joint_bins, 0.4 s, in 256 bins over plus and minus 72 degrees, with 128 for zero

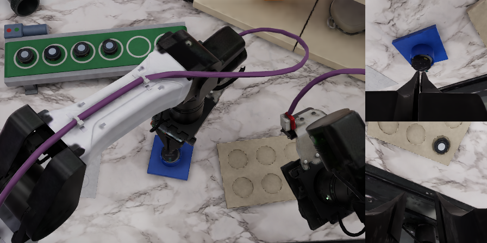R joints 32 63 49 -56 1 1, 171 -196 117, 28 17 -95, 51 -86 0, 43. L joints -43 126 106 -70 0 -12, 278 32 66, -1 1 -100, -53 -85 0, 0. Camera 23 18 853, 35 0 -94, 3 -100 1

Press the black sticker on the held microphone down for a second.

128 128 128 128 128 128 130 128 129 121 135 128 128 0
